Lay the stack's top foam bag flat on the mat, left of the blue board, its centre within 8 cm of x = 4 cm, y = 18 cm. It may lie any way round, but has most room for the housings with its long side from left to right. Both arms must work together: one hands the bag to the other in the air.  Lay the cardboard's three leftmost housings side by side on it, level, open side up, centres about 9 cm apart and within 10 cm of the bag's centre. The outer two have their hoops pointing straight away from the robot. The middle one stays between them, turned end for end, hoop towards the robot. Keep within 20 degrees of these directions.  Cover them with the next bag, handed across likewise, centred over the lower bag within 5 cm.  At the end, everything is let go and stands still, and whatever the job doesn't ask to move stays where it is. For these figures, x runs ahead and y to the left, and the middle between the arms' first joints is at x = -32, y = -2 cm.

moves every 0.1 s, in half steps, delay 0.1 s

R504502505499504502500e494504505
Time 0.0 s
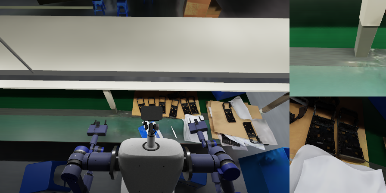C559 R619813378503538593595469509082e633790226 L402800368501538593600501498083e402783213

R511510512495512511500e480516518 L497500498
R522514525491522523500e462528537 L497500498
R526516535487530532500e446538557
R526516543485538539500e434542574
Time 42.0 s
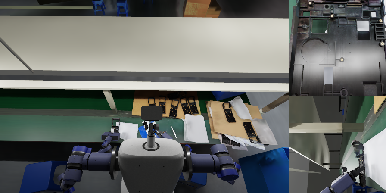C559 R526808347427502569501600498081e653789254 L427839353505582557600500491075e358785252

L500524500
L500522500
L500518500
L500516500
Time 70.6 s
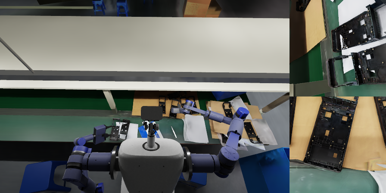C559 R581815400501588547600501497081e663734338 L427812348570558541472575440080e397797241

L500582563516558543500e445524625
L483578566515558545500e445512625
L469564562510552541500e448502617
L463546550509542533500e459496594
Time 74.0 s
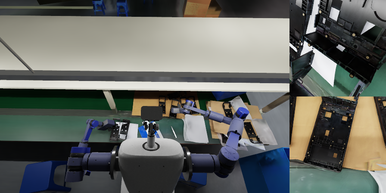C559 R581815400501588547600501497081e663734338 L425839365555582515420557481080e373796271

hold
L503500500
L506500499
L506500499
L506500499
hold
Le490496500
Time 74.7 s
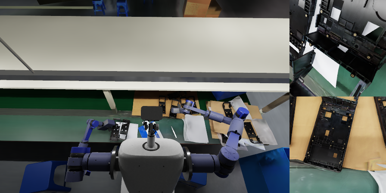C559 R581815400501588547600501497081e663734338 L425839365555582515420557481080e373796271

Le490496500
hold
hold
hold
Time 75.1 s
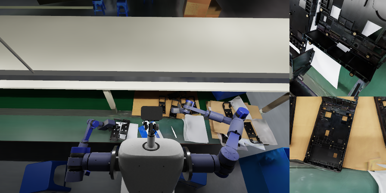C559 R581815400501588547600501497081e663734338 L426839365555582515420557481080e370795269

L494494501504498501500e485494490
L479478502517492507500e456478465
L471452497528486512500e426458439
L485426480535490510500e409438424
L512410465535498502500e408428429
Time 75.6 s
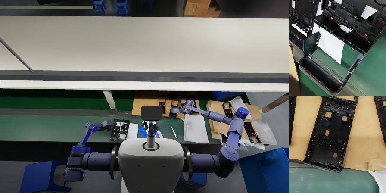C559 R581815400501588547600501497081e663734338 L423828365548580535418556485080e360788261

L530412457528502495500e422430444
L527442465516504494500e451452466
L513480482e482480487
L503498495
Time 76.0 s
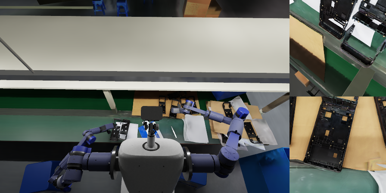C559 R581815400501588547600501497081e663734338 L428815358551573545420560495080e348778252

hold
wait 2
R494506505e492502504
R476520517497502500500e470510518
R453536533497506500500e442518535
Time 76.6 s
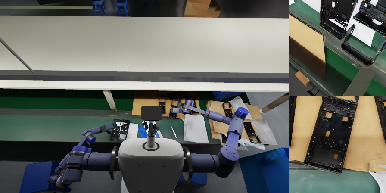C559 R579816402501588547600501496081e658735341 L427815358551573545420560495080e348778251

R430550541496508502500e416522544
R414556543494506501500e399524547
R408556541496506499500e390524543
R408550534497508500500e388520534
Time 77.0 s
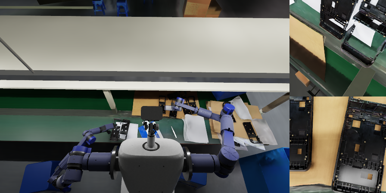C559 R563828412504590544600501490081e640739349 L427815358551573545420560495080e348778251

R417540525498506499500e400514525
R434530518498504499500e418510516
R459518510e450506509
R483506503e482502502
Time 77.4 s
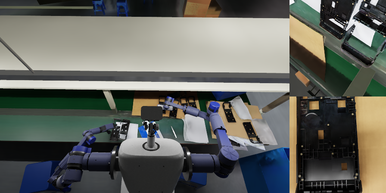C559 R549834416505590543599501487081e624742353 L427815358551573545420560495080e348778251

R496500499
hold
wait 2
R500504503
R500508507
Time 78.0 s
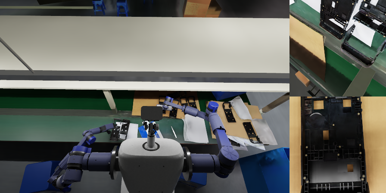C559 R549835416505590543599501486081e622742353 L427815358551573545420560495080e348778251

R500508507
R501508506500498500500
R499506504
R499506504
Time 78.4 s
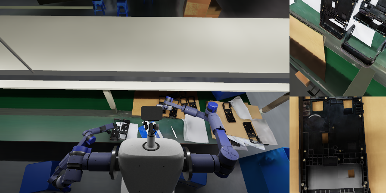C559 R549836417505590542599501487081e622743353 L427815358551573545420560495080e348778251

R499506504
R499504504500498500500
R499506504
R501506506
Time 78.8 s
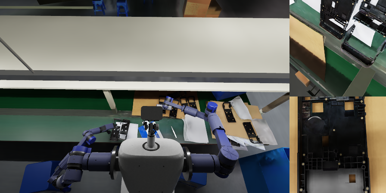C559 R549838419505590543599501487081e621743353 L427815358551573545420560495080e348778251

R499506504500498500500
R499504504
R499504504
R499506504500498500500
